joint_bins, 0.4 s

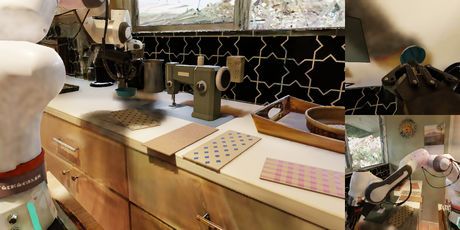R joints 38 38 3 -78 0 134 25, 614 519 90, 20 20 -96, -26 95 14, 20. Camera -74 -563 293, 65 70 -29, 73 -68 0

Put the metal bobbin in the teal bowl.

129 136 128 138 128 128 127 1
